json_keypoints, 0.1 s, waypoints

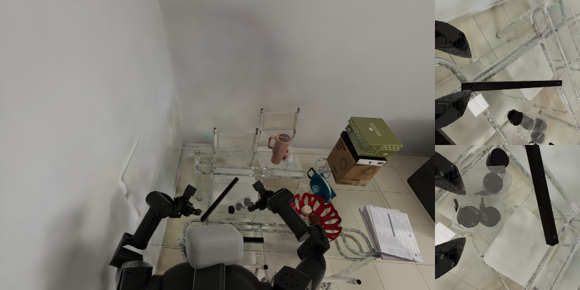R 588 -224 52, 36 31 -88, 66 -75 0, 72. L 500 131 135, 47 -32 -82, -55 -83 1, 55. Camera -119 -22 1303, 70 3 -71, 6 -100 1
{"right": {"points": [545.1, -261.2, 157.4, 557.6, -189.9, 51.4, 618.0, -258.8, 51.7]}, "left": {"points": [442.7, 169.8, 233.4, 479.0, 100.2, 135.2, 520.3, 162.5, 134.8]}}

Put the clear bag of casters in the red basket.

{"right": {"points": [547.8, -258.3, 148.0, 560.1, -186.9, 42.0, 620.4, -255.9, 42.1]}, "left": {"points": [443.2, 170.7, 233.4, 478.8, 100.7, 135.2, 520.8, 162.9, 134.8]}}
